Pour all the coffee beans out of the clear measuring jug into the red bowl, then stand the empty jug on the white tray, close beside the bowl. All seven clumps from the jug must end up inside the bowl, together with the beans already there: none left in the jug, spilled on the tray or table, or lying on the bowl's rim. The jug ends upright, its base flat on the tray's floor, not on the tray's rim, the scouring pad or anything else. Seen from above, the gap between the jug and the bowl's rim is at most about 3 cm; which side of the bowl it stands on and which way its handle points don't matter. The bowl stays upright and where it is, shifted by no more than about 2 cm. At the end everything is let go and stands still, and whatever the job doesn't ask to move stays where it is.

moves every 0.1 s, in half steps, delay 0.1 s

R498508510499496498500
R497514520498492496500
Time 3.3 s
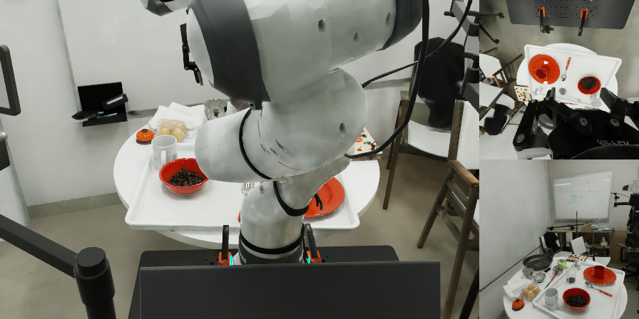C532 R493594483515597517402517491089e517523357

R490536547495482491500
R487554572494474488500
R479580605490460480500
R475600629484452477500
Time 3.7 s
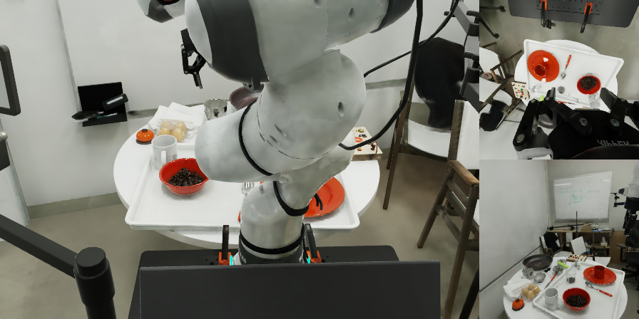C532 R492599488516597518403520484089e516519363

R472612649479446472494
R469618661475442472494
R465624670472440471490
R463626671471438474495
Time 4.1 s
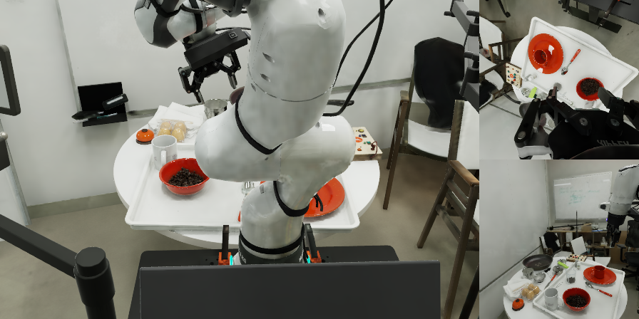C532 R489614506526595518415531458083e511510389

R461628672469438475489
R461630672468438476494
R463632671465436475488
R468634668461434472494
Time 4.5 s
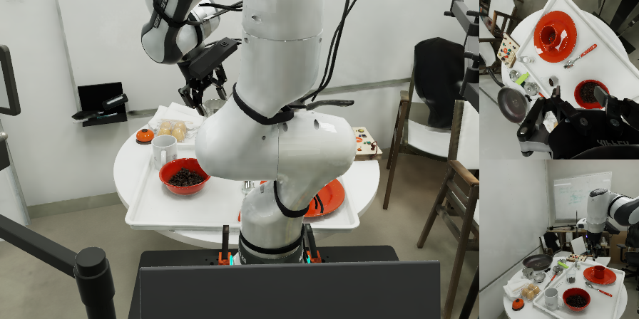C532 R485632527535593515437535430071e509511426

R473636664458432470488
R476640660457432468493
R478640648455432469493
R484640638454432467500
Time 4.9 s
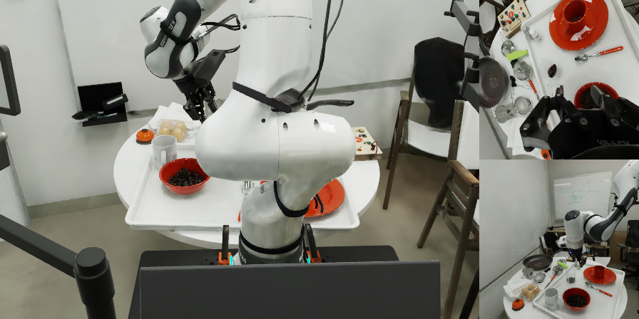C532 R482652548543590511471525408059e507526456

R494624613458440470500
R499608592462448474500
R505578567472462480500
R508552547481474485500
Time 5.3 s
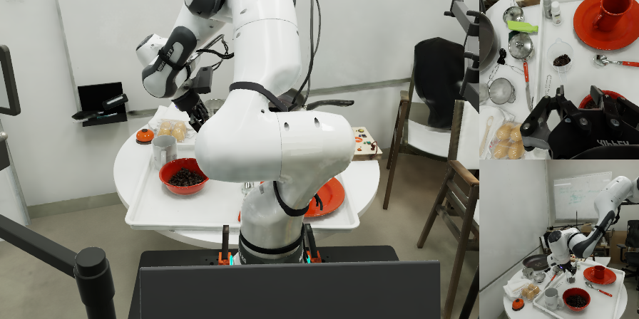C532 R481671561551586507502507400058e503546473

R508524534487484488500
R507504523493490490500
R505492518496494493500
R505490513499496494500
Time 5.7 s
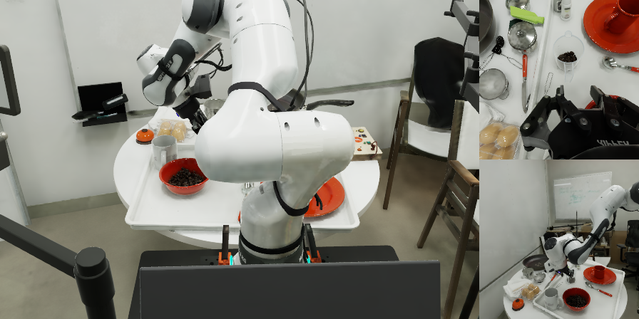C532 R482677564553585506509501400058e501554478

R505490511499496494500
R506492508499498494500
R504494507499498494500
R503498505
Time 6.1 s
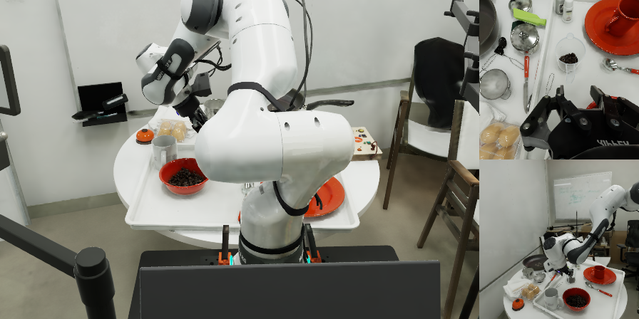C532 R482676565554584506510500401058e500554478

R502502504
R501504502
hold
hold
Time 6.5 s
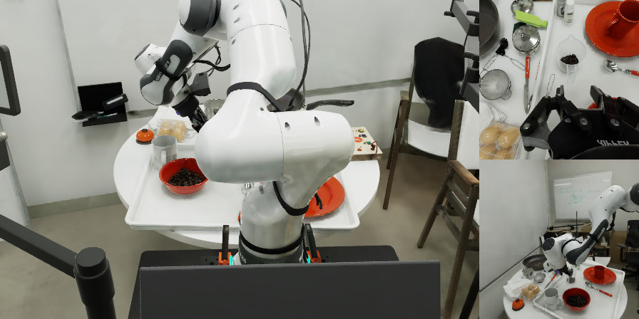C532 R482676566556583506511500401058e499555478

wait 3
R505504502
R510512502
R526532507
R538552510501498502500
